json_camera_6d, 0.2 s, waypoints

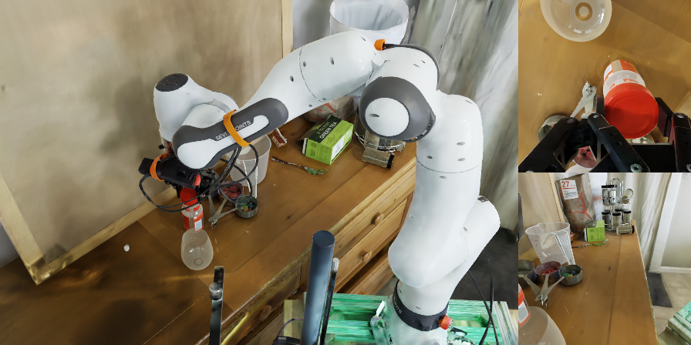R -171 59 1307, 1 71 71, -94 -24 26, 52. Camera 1091, 0 -71 -71
{"arm": {"position": [-0.171, 0.059, 1.307], "rotation": [-0.353, 0.666, -0.658, -0.936, -0.243, 0.256], "gripper": 0.052}}

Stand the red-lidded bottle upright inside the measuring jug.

{"arm": {"position": [-0.169, 0.034, 1.279], "rotation": [-0.363, 0.660, -0.657, -0.932, -0.257, 0.257], "gripper": 0.011}}
